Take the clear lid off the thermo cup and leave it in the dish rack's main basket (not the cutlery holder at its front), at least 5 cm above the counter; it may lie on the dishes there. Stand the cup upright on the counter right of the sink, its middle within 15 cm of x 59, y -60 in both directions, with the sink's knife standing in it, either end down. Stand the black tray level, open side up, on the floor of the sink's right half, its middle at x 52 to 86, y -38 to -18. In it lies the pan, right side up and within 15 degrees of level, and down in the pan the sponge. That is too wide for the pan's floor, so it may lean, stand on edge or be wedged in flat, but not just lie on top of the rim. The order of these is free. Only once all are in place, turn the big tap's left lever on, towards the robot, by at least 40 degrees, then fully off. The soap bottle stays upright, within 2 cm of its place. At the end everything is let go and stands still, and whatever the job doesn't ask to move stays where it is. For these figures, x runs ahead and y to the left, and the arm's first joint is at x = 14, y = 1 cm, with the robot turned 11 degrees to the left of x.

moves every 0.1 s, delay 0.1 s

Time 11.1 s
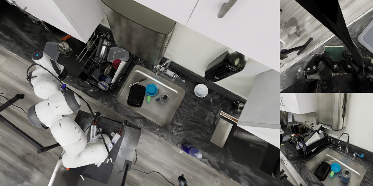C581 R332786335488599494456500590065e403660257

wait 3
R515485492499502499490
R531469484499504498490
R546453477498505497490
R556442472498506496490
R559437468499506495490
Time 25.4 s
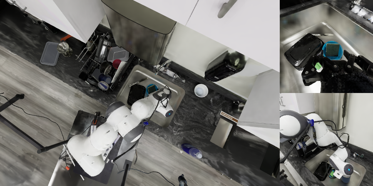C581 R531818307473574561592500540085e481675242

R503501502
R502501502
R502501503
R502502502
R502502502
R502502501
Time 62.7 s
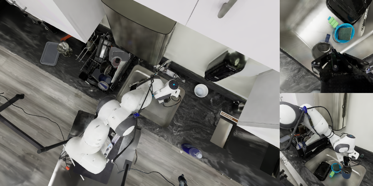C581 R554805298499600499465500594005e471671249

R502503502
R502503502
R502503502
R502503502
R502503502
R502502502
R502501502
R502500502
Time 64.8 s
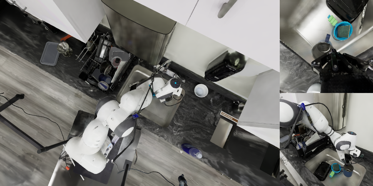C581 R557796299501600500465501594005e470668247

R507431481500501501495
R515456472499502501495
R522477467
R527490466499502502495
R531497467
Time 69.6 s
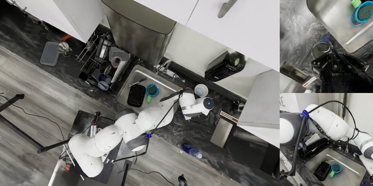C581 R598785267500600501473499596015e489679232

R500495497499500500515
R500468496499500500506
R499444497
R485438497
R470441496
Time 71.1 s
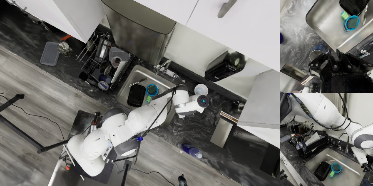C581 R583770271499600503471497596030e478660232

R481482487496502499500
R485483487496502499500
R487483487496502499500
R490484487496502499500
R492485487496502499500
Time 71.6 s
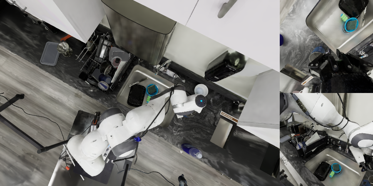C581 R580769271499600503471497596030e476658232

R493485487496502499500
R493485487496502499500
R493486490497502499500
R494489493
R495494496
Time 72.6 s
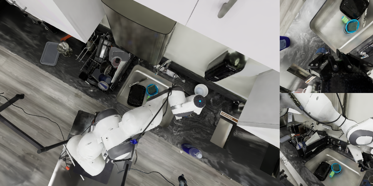C581 R577765267500600499473500596030e472654231

R503502502
R503502502
R503502502
R503502502
R503501502
R503501502
R504500502
R503500501
R502500501
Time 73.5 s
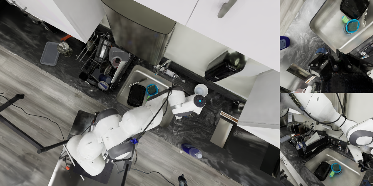C581 R578765267500600499473501596030e473654231

hold
hold
R498504501e501501500
R492517505498501500500e502503501
R481535512496501500500e504506503
R468556522494500500500e506509504
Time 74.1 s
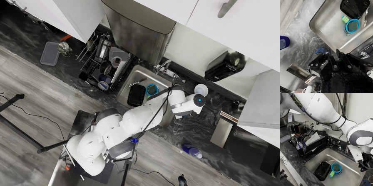C581 R577768269500600497474503596030e474656232

R452573532494499499500e508512505
R437583542496498498500e508513505
R421584553499497498500e508512505
R405578563504495499500e508511503
R391566571508494500500e507509501
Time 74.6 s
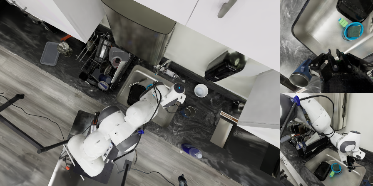C581 R554799287502600491470510595030e477662235

R420539548508495501500e505503497
R414528549511495502500e505501496
R408517552513495503500e505500494
R392511558516494505500e506501493
R388505556517494507500e505501494
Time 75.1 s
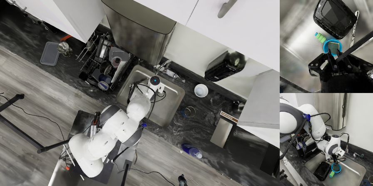C581 R523813310501600502464498593030e478666237

R402498544515495507500e504500494
R432494525511497506500e504498493
R464494508506499504500e503496492
R486494498503500502500
R496495494
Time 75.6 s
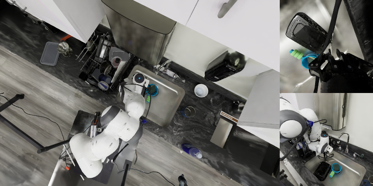C581 R493814326493598516459482590030e480668238

R496496493
R495496494
R493496494
R494496495
R496496495
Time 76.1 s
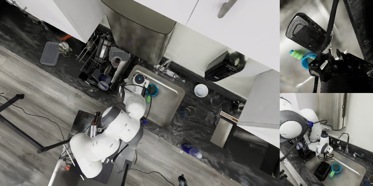C581 R493814326493598518460481589030e480668237

R499496496
R501495497
R501496498
R501497499
hold
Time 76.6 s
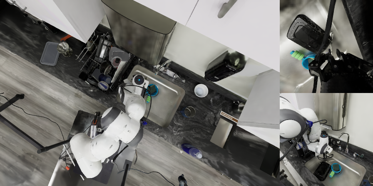C581 R492812325493598518460481589030e480667236

hold
hold
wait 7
R504514507496500502500
R507527513492500505500
R509535519490500506500
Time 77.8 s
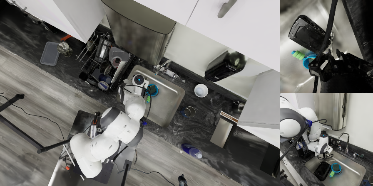C581 R493814323492599514460484590030e480669237

R509542528490500508500
R507544530491499508500
R506543530492499508500
R504533525495499507500
R503529520498499505500
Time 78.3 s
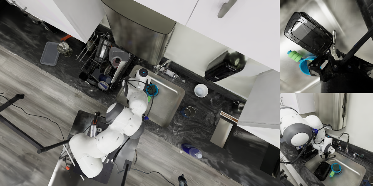C581 R496826329487599501461494592029e483681243

R502526515499499504500
R501524511499499504500
R501520509499499503500
R501518508
R500516507
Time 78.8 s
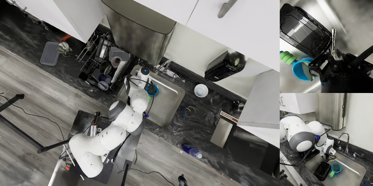C581 R496831331485599500461494592029e483689246

R500516506
R501516505
R501517505
R501515504
R501513504
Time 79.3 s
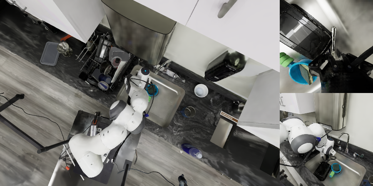C581 R496835331484599499461494592029e484692247

R502510504
R502508505
R502507504
R501507504
R500507503
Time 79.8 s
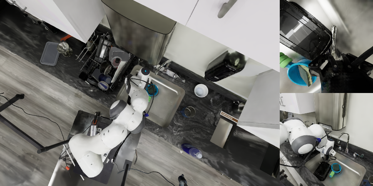C581 R496836332484599500461494592029e483693247

R500505502
R500503501
hold
hold
hold
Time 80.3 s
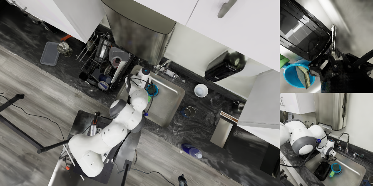C581 R497838333483599499460494592029e483695248

hold
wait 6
R499499499500500500470
R499499499500500500470
R499499499500500500473
R499499499500500500482
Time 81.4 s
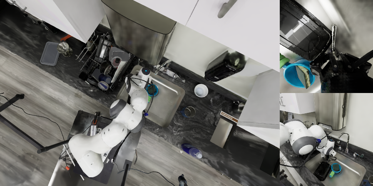C581 R497838333483599499460494592014e483695248

R499499499500500500486
R499499499500500500486
R499499499500500500486
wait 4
R499478497501500500490
R498456494502500499490
R495439484506500497490
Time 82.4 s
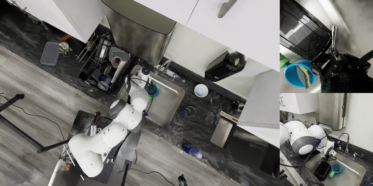C581 R496836332483599499460494591014e483691246

R493428474509501496490
R492444474507501496490
R493463476504501497490
R494481486503501498490
R495491497
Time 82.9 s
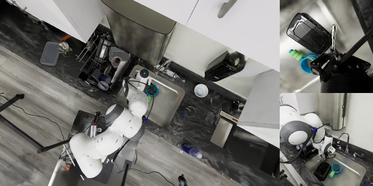C581 R495819325486599505459490591014e482675240

R497496503503501499490
R500496506
R502496505
R502496504
R502497502
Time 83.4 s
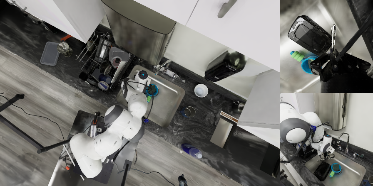C581 R494818326487599507460488591014e482673239

R501498501
hold
hold
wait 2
R513489485501497497490
R527477471502495494490
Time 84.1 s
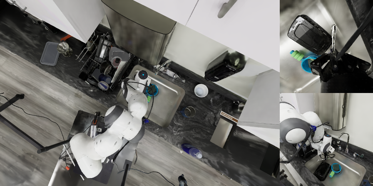C581 R495817326488599508460488591014e482672237

R539466457503493491490
R544459448504491489490
R545455446504491489490
R543454447504491488490
R543453453503493488490
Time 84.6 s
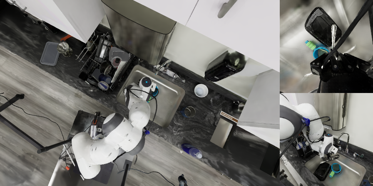C581 R512805310499599513452488587014e481660225

R544452458504494488490
R546451465504495488490
R549450469504496488490
R551449472504497488490
R552449474505498488490
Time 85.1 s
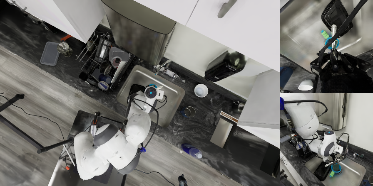C581 R528789297512598518448491585014e476649214

R552449475505498488490
R552449475505498488490
R554451476505498488490
R555453477505499488490
R551460481505500490490
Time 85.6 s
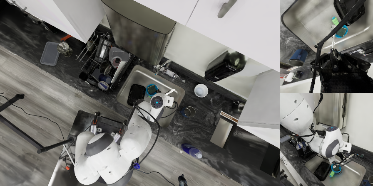C581 R549772286527593523447494585014e471642205

R548466485505500491490
R546470489505500491490
R548473492505500491490
R551475492504501491490
R554476491504501491490
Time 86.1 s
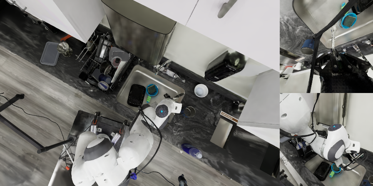C581 R564761278538588528448495586014e469640201

R557479490504501490490
R559482491504501490490
R560486491504501490490
R547493498502500492490
R548495500502501492490
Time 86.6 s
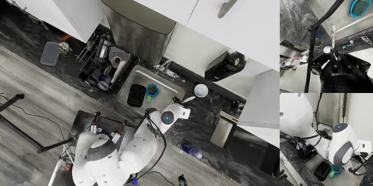C581 R581752271550582530452497588014e471642199

R551495501503501492490
R557492499504502491490
R548495500503502493490
R550496499503502492490
R552496499503502491490
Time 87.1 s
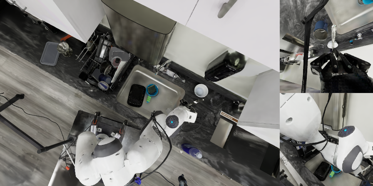C581 R593749267557576531454498589014e476646200

R558494497503503490490
R549497500502502492490
R550501499502502492490
R551505498502502491490
R543515498502501492490
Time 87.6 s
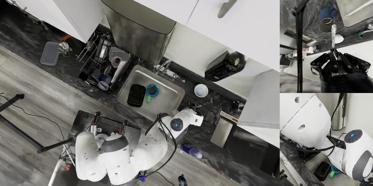C581 R606747264564570531458499591014e480650203

R533526500501501494490
R521536504500500496490
R513540506
R509541507
R508540507
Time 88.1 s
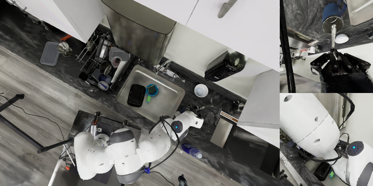C581 R611756261567567531459499591014e486657208

R508538506
R508534505
R508529504
R510520505498499497490
R510517505498499497490
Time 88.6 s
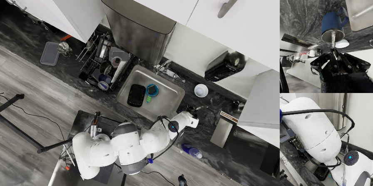C581 R609768261567567532460497591014e489663214

R510515505498499497490
R510515506498499497490
R510515506498498497490
R510515506497498497490
R510515505497498497490
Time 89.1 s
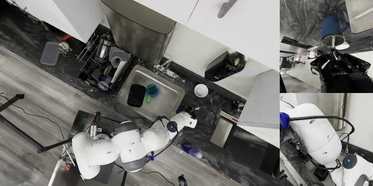C581 R608772260567567532460497591014e490665215

R511515505497499497490
R511512506497499497490
R511509507497498497490
R512507507497498496490
R512505507497498496490
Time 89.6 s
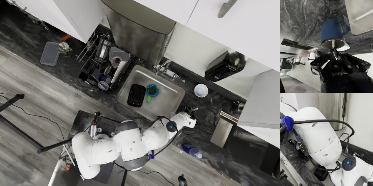C581 R608774260567567532460496592014e490667216

R512506506497498496490
R512506507497498497490
R510506507498498497490
R508505505
R505503502
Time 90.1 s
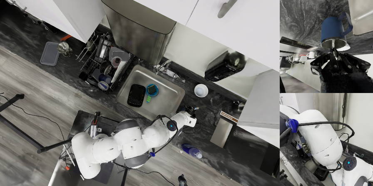C581 R610776262568566532459499591014e491669218

R502501499
R500501498
R498501498
R498501498
R498501498
R498501498
R498501498
R498501499
R498501499
R498501499
R497500498500500501520
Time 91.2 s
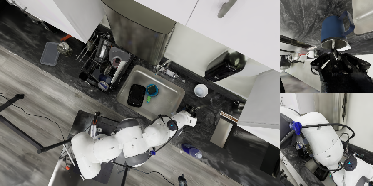C581 R611776262569565532458500591013e492670219

R497500498500500501520
R496499498500500501520
R496499499500500501513
R479483493
R463467486
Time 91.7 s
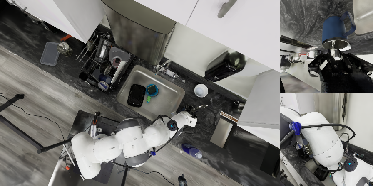C581 R611776261569565531459500591033e491670218

R463468487
R469472490
R477481496
R484488499
R488493500
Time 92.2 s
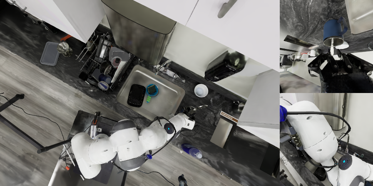C581 R605769258569565531459499591033e487662217

R491494500
R493494501
R496494501
R498495501
R500498500
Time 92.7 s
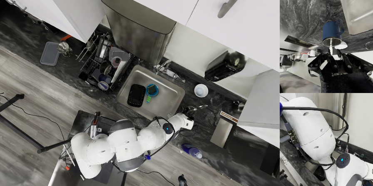C581 R602767258569566532459500591033e485660217

hold
R501502500
R501502500
R501502500
R501502500
R501501500
R502501500
R502501500
R502501500
R487500501496501505500
R471498502492501510500
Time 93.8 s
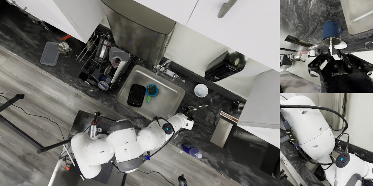C581 R602767258568566531458500591033e484658217

R464495503490501512500
R453489504489501514500
R447486503489502516500
R448487501490502515500
R447489500490499514500
